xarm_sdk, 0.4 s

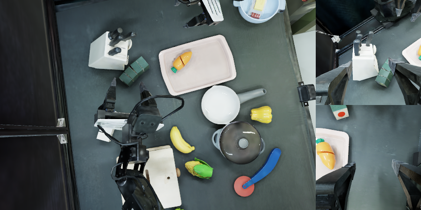R 36 -268 100, 61 7 -79, 20 -98 6, 60. L 205 -76 188, -10 -96 -27, -88 21 -42, 60. Camera 152 42 776, -2 -10 -99, -99 15 0
right.set_servo_cartesian([35.6, -268.4, 100.4, 175.6, -37.7, 14.1])
right.set_gripper_position(850)
left.set_servo_cartesian([204.9, -75.6, 187.6, -123.0, -60.0, -156.8])
left.set_gripper_position(850)

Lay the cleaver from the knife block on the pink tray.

right.set_servo_cartesian([33.2, -272.2, 103.2, 176.0, -37.7, 13.7])
left.set_servo_cartesian([221.2, -91.2, 200.4, -118.9, -57.6, -160.9])
